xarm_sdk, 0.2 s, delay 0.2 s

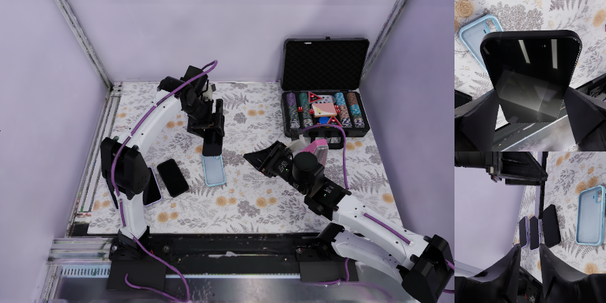R 226 -53 247, 73 65 -19, 22 -49 -84, 22. L 350 67 190, 17 -42 -89, -15 -91 40, 72. Camera -171 6 965, 50 1 -87, 1 -100 -1
right.set_servo_cartesian([226.3, -52.8, 246.5, -102.5, -30.2, -42.1])
right.set_gripper_position(214)
left.set_servo_cartesian([349.6, 67.5, 190.2, 156.0, -12.7, -3.7])
left.set_gripper_position(697)

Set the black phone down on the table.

right.set_servo_cartesian([223.3, -53.5, 230.0, -105.7, -29.7, -40.0])
right.set_gripper_position(218)
left.set_servo_cartesian([367.5, 201.0, 137.8, 165.0, -6.4, 6.6])
left.set_gripper_position(293)
